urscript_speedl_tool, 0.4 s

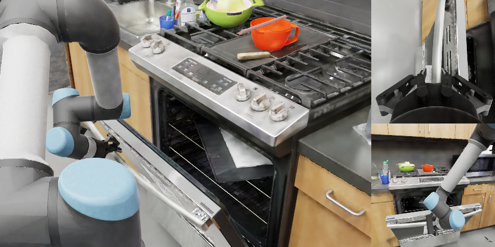R -240 832 1151, 38 65 66, 55 -73 40, 41. Camera 649, 0 52 85, 100 0 0

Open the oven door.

speedl(in_tool([0.003, -0.049, -0.008, -0.10, 0.02, -0.04]), a=5)
rq_move(132)
